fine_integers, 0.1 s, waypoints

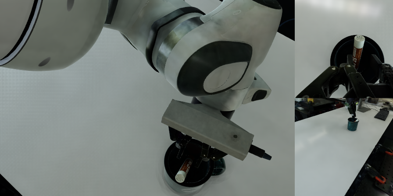R 510 -255 126, -39 -7 -92, -21 98 1, 35. Camera 297 -318 769, 36 30 -89, 63 -77 0
50991,-25522,12608,2848,-27177,462,3459

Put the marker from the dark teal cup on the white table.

49963,-25809,9140,2847,-27423,532,3465
